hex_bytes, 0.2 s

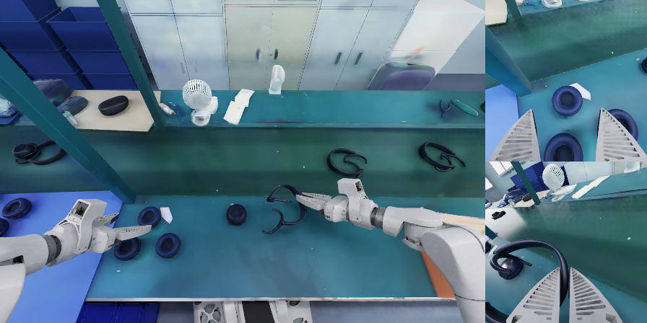R 219 664 317, -61 59 52, 78 35 52, 14. L -363 640 213, 16 85 50, 95 0 -31, 114. Base. Camera 744, 0 81 59, 100 0 0

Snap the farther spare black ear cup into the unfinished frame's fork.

800800800800800800FF08108057FB7FC8027F7082800800800
